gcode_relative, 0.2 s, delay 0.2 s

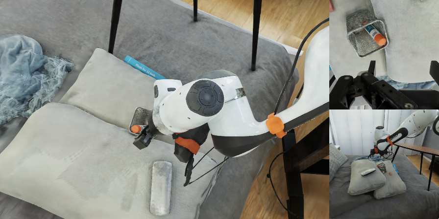R 791 179 -88, 38 -18 -91, 50 87 4, 81. Camera 716 499 682, 3 -45 -89, -100 -8 0

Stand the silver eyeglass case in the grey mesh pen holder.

G91 G1 X-8.1 Y11.8 Z-8.7 A9.2 B4.7 C-6.6 S87.8
